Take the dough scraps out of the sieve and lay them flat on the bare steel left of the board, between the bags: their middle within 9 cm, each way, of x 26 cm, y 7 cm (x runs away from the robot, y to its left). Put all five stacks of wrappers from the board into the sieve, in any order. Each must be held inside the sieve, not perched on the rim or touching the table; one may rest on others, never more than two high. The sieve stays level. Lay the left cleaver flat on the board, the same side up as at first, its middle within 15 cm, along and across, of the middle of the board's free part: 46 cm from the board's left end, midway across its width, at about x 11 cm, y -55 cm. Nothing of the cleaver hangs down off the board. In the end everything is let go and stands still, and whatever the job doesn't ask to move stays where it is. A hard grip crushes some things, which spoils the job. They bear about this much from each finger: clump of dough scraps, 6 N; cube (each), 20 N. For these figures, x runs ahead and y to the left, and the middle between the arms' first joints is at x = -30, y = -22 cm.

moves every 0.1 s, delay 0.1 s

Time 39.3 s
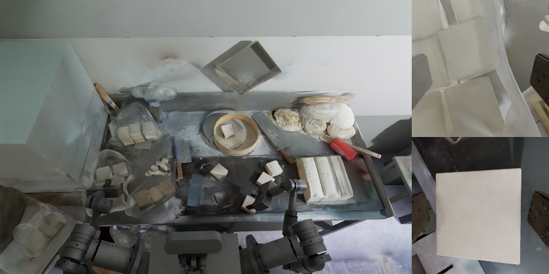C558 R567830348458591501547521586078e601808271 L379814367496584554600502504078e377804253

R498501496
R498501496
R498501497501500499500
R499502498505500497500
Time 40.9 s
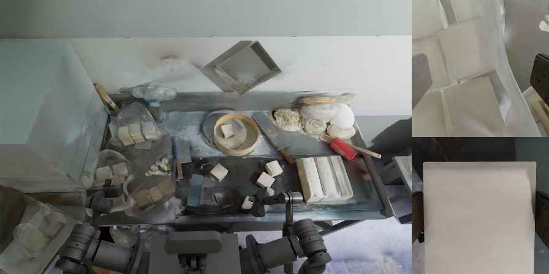C558 R566834347467593517548501588078e600804253 L379814367496584554600502504078e377804253

R500504500
R500503500501500500500
R501502500
R500501499
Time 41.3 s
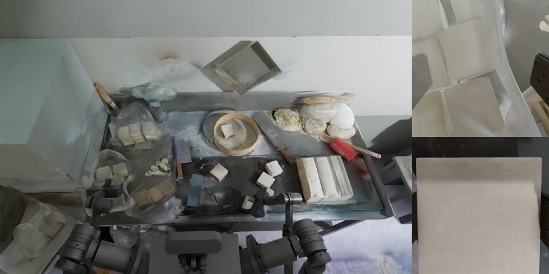C558 R566836347467593518548500588078e600804252 L379814367496584554600502504078e377804253

hold
hold
hold
R500500500500500500495
R500501500500500500495
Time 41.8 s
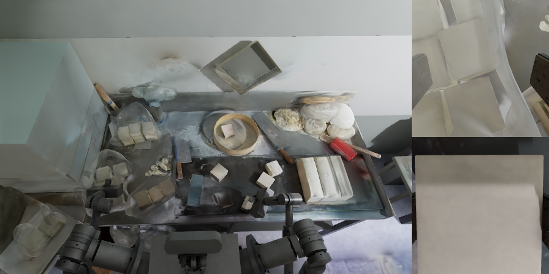C558 R566836347467593518548500588076e600804252 L379814367496584554600502504078e377804253

R500500500500500500495
R500500500500500500495
R500500500500500500495
R500500500500500500508
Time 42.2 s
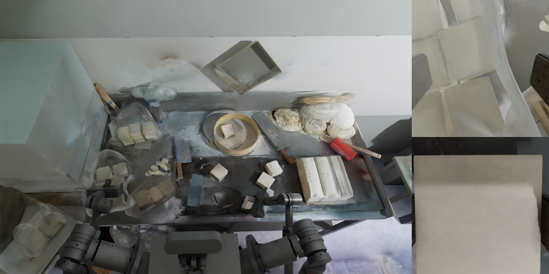C558 R566836347467593518548500588075e600804251 L379814367496584554600502504078e377804253

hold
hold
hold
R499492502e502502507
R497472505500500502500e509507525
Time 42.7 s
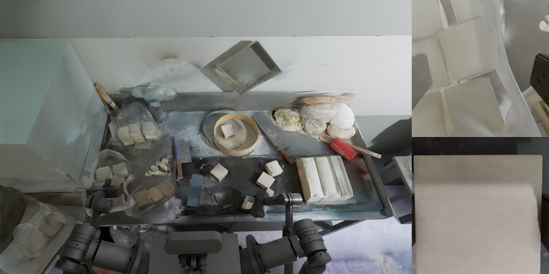C558 R566835346467593517548501588075e602805256 L379814367496584554600502504078e377804253

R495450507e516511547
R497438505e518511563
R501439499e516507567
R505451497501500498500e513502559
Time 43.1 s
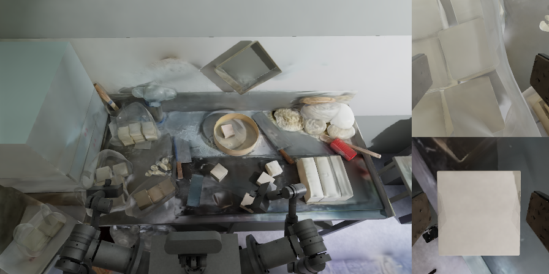C558 R565811347465592517548502588074e606808273 L379814367496584554600502504078e377804253

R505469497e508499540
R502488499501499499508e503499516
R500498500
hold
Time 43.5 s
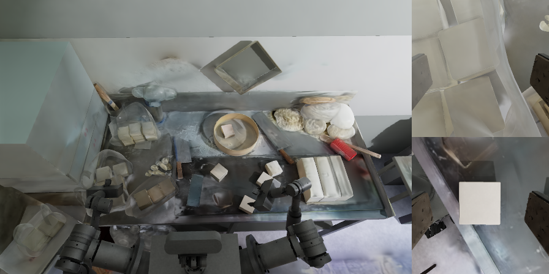C558 R566803346466592518547500588072e609808285 L379814367496584554600502504078e377804253

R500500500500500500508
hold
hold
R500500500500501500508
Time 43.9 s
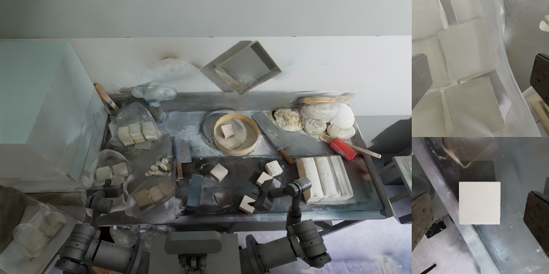C558 R566803346466592518547500588071e609808285 L379814367496584554600502504078e377804253

R499506501498500501514
R499512502497500502508
R499513502496500502500
R499513502496500502500
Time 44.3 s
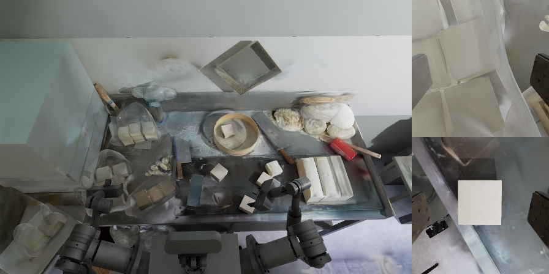C558 R566807347465593514548505588078e609808283 L379814367496584554600502504078e377804253

R498512502497500502500
R499512501497500502500
R499510501497500502500
R499509501497500501500
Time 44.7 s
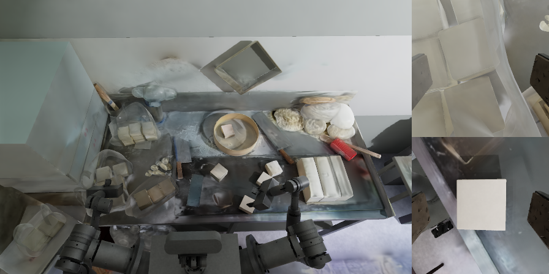C558 R566812348462592510547510588078e609808281 L379814367496584554600502504078e377804253

R499508501497500501500
R499507501
R499506501499501501500
R499506501498500501500
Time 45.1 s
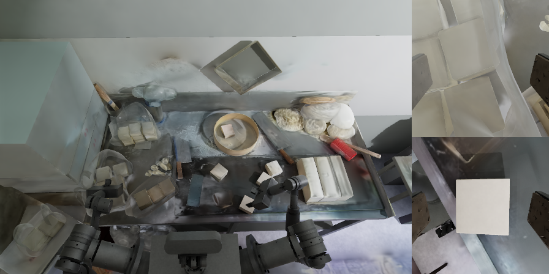C558 R565815348461592507547513587078e608808280 L379814367496584554600502504078e377804253

R499506501
R500505501499500501500
R500504500498500501500
R500504500
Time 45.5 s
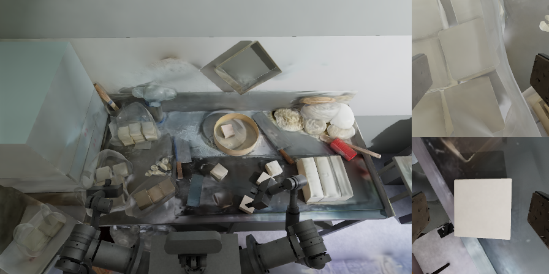C558 R565818348460592504547516587078e608808279 L379814367496584554600502504078e377804253

R499504501
R499504501499501501500
R500503500
R500503500
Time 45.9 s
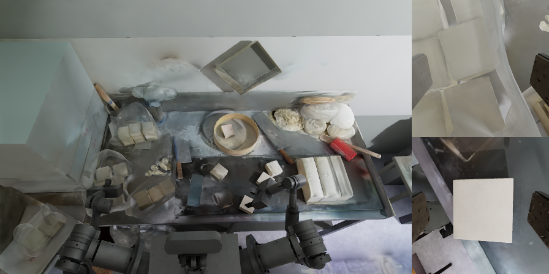C558 R564819349459591503547518587078e608808279 L379814367496584554600502504078e377804253

R500504501499500501500
R499504501
R499504500499500500500
R500504500498500500500
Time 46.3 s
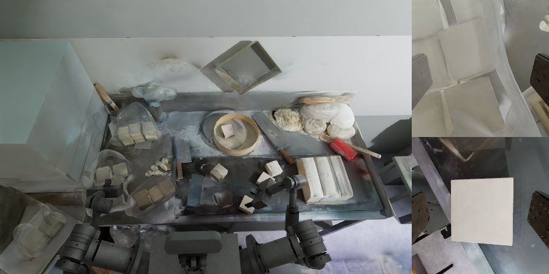C558 R564821349458591502547519586078e608808278 L379814367496584554600502504078e377804253

R500503501
hold
hold
hold
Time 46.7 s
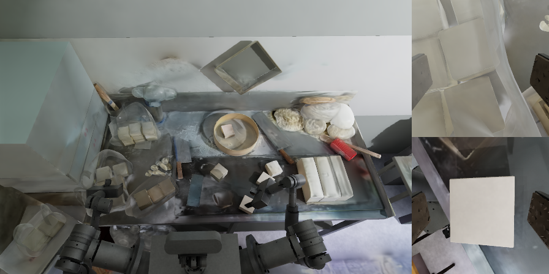C558 R564822349458591501547521586078e608808278 L379814367496584554600502504078e377804253

hold
R499506500
R499512500
R500514499
R500512500
R500510500
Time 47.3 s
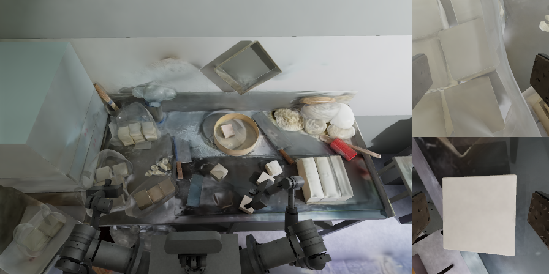C558 R564827349458591501547521586078e608808275 L379814367496584554600502504078e377804253

R500510499
R500506500
R500503499
R499504499
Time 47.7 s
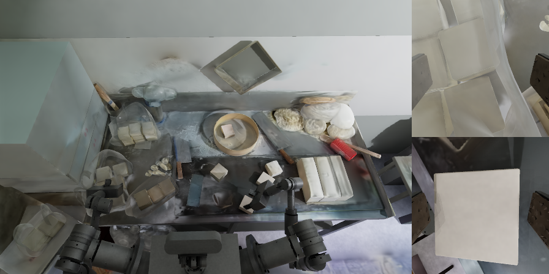C558 R564829349458591501547521586078e608808272 L379814367496584554600502504078e377804253

R498503498
R498501496
R498500496
R499501497502501500500
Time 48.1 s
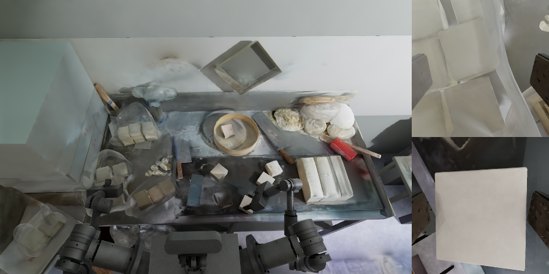C558 R563830348458591501547521586078e608807270 L379814367496584554600502504078e377804253

R499502498505501498500
R499503498507500496500
R500504498508500495500
R500504498507500495500
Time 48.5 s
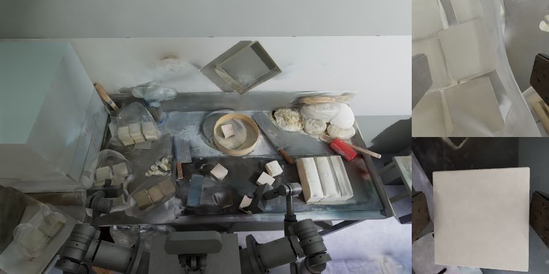C558 R563832347463592510548510587078e608806264 L379814367496584554600502504078e377804253

R500503499504500498500
R500503500502500499500
R500504499502500498500
R500504499503500498500
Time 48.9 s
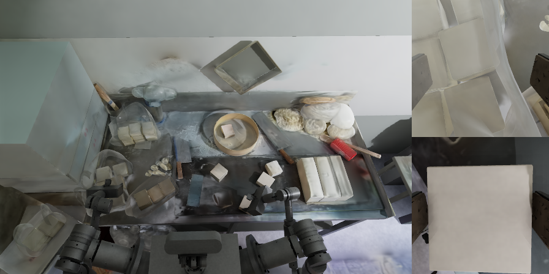C558 R563833347466593515548504588078e609805259 L379814367496584554600502504078e377804253

R500503500
R500504500
R500504500
R500503500501500500500
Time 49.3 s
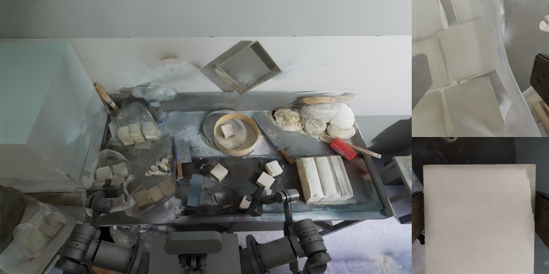C558 R563834347467593517548501588078e609804256 L379814367496584554600502504078e377804253

R500504500
R500504500
R501504500
R500503500
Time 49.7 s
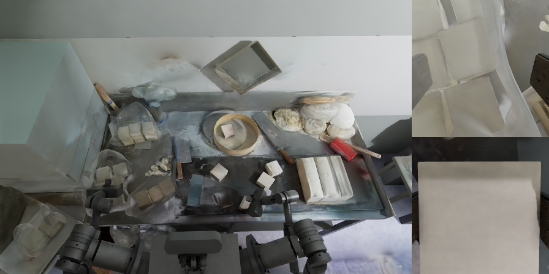C558 R563836347466593518548501588078e609804255 L379814367496584554600502504078e377804253

hold
hold
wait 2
R500500500500500499495
R500500500500500499495
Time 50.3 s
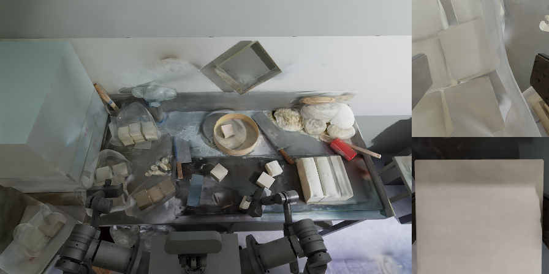C558 R563836347467593518548500588076e609804254 L379814367496584554600502504078e377804253

R500500500500500500495
R500500500500500500495
R501500500500500500495
R500500500500500500508
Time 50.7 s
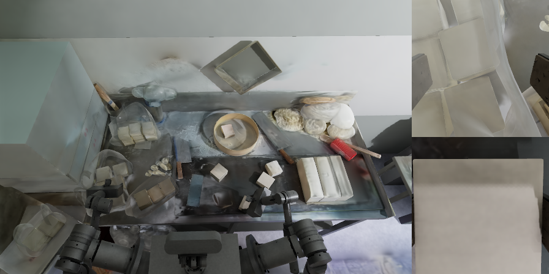C558 R563836347467593518548500588075e609804254 L379814367496584554600502504078e377804253

hold
hold
hold
R500494500
R500488499
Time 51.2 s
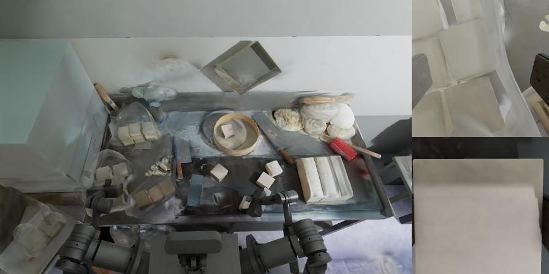C558 R563836347467593517548501588075e609804255 L379814367496584554600502504078e377804253

R500486500
R500486501
R500486501
R500486500
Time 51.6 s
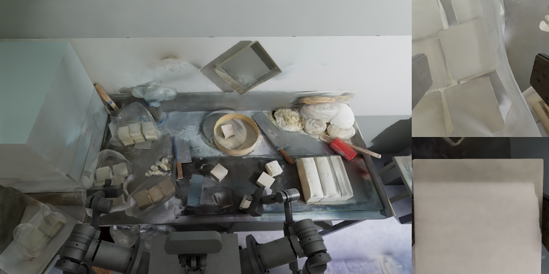C558 R563830347467593517548501588075e608805259 L379814367496584554600502504078e377804253

R499488500
R499488500
R500486501
R500486501
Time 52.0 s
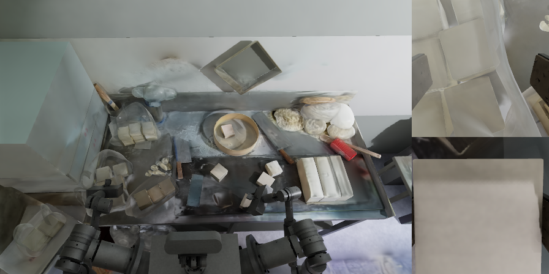C558 R562824347467593517548501588075e608806263 L379814367496584554600502504078e377804253

R500486500
R500486500
R499486501
R499488501
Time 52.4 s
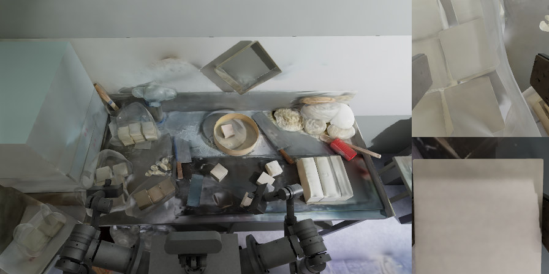C558 R562818346467593517548501588075e607807269 L379814367496584554600502504078e377804253

R500488500
R500486500
R499485501
R499486501
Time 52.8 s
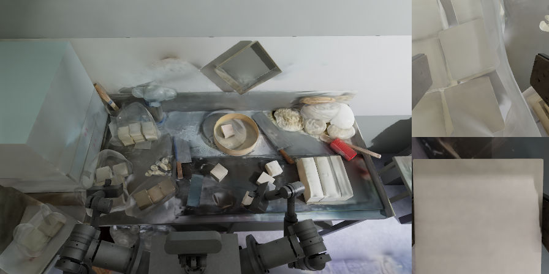C558 R562813346467593516548502588075e606808275 L379814367496584554600502504078e377804253

R500486501
R500486500
R500488500
R500494501
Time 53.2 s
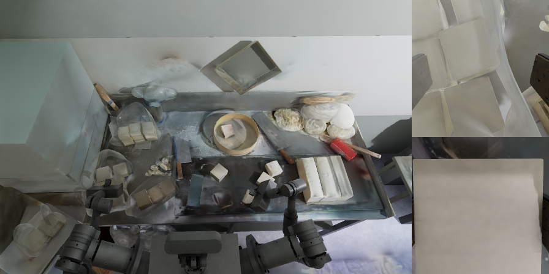C558 R563807346467593516547501588075e605809281 L379814367496584554600502504078e377804253

hold
hold
hold
R499500503500501500500e500500501
R499502513500503501500e499500506
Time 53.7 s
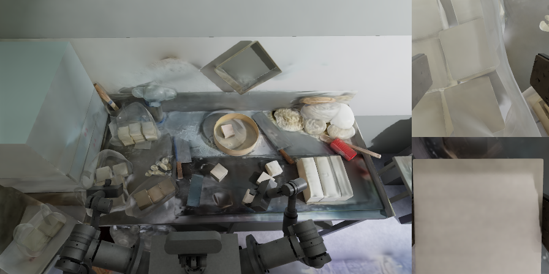C558 R563807347467593517548501588075e605809284 L379814367496584554600502504078e377804253

R499504527500506502500e497500514
R498506540499509502500e496499522
R497507551499511502500e494498530
R497508560499513503500e492497534
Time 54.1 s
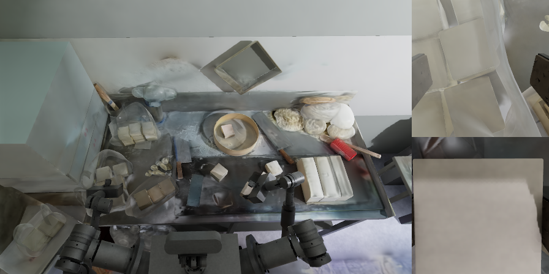C558 R562809363467592520559504581075e603808293 L379814367496584554600502504078e377804253

R496509566498514503500e491494538
R494509570498515502500e489492542
R493508574499516501500e488489544
R493508575499515500500e487486545
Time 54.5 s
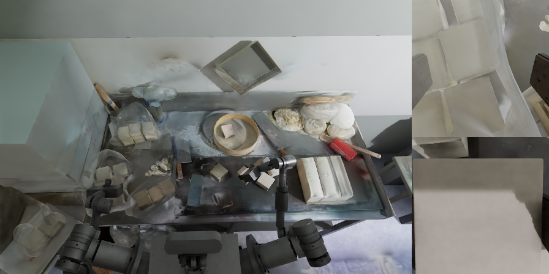C558 R559814393469592525576508564075e598804309 L379814367496584554600502504078e377804253

R492507573499515500500e485483545
R491507570499515499500e484480543
R489504566500513498500e483478541
R489502562500512498500e483476539
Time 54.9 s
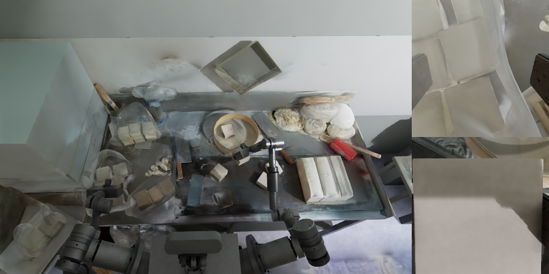C558 R555818423477593529589508546075e592797327 L379814367496584554600502504078e377804253

R490501556501511498500e484475535
R491500549501510497500e485476530
R491498541501508497500e486477527
R491497534501507497500e488479522
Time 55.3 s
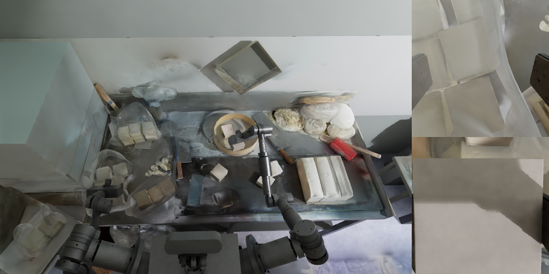C558 R551819445486593533595503532075e586787340 L379814367496584554600502504078e377804253

R493498527501505498500e490482517
R495497519501503498500e493487511
R497498510e496493506
R499499504e498498502
